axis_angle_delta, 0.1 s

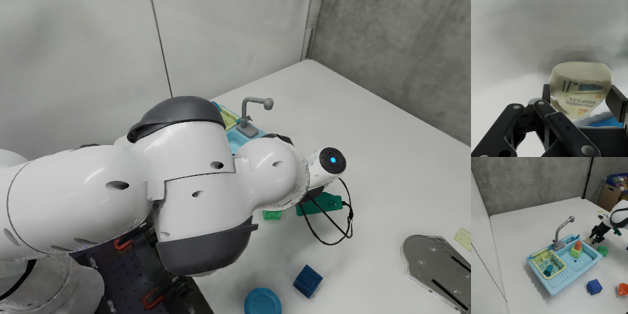R 691 -56 43, 20 34 -92, -88 48 -2, 62. Camera 191 -363 828, 41 53 -75, 79 -61 0

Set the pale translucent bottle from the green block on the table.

position: 0.2 -3.2 0.3; rotation: 0.80 0.11 0.59 2.5; gripper: 2.3
